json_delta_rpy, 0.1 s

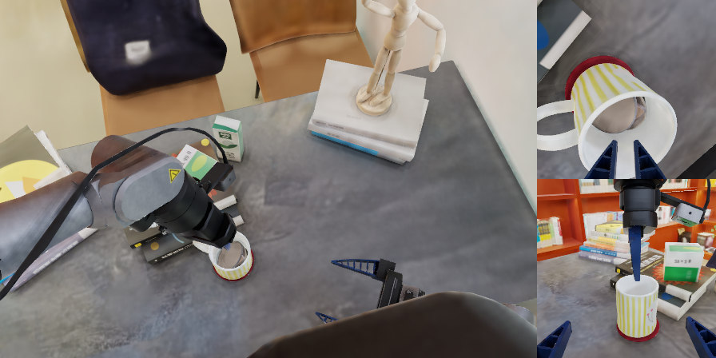R 218 -114 170, 57 82 -10, 82 -57 0, 85. L 351 47 115, -20 -28 -94, -53 -77 34, 12. Camera 141 15 902, 37 -10 -92, -26 -97 0

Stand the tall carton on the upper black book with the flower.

{"right": {"grip": 0.85}, "left": {"position": {"x": 1.8, "y": 1.0, "z": 7.2}, "rotation": {"roll": 0.3, "pitch": -0.2, "yaw": 0.0}, "grip": 0.19}}
